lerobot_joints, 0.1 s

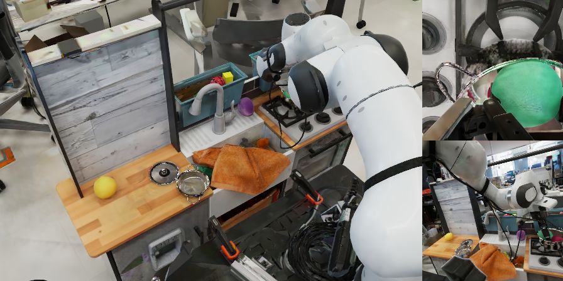R joints -17 75 -18 -60 11 145 55, 694 -400 84, 10 -23 -97, 99 13 7, 50. Camera -83 422 992, 59 -36 -72, -52 -85 0
{"j1.pos": -16.6, "j2.pos": 74.8, "j3.pos": -18.4, "j4.pos": -60.4, "j5.pos": 10.6, "j6.pos": 144.7, "j7.pos": 54.6, "grip.pos": 57}

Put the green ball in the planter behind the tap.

{"j1.pos": -16.7, "j2.pos": 74.7, "j3.pos": -18.4, "j4.pos": -60.4, "j5.pos": 10.7, "j6.pos": 144.6, "j7.pos": 54.5, "grip.pos": 12}
